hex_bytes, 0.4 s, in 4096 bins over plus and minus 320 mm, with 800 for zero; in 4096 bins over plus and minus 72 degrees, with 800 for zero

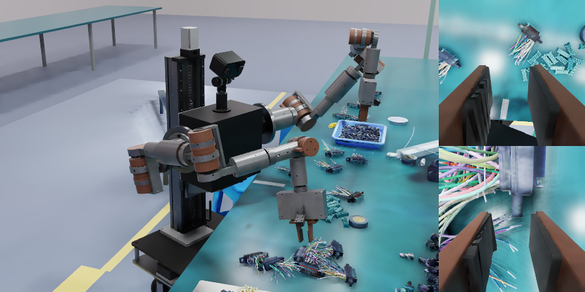R 265 816 1419, 12 96 -27, -90 22 37, 23. L 524 557 1841, -6 100 -2, -18 -3 -98, 23. Base. Camera 861, 0 34 94, 100 0 0

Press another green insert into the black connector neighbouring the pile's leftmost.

7FA8048817FD8047FDAF6800800800800800800AE3800800800
